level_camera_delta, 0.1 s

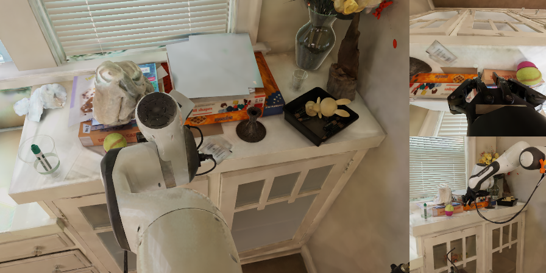R -113 685 543, -9 86 51, -98 1 -19, 40. Camera 757, 0 78 63, 100 0 0

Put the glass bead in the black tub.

R519499492502501501495
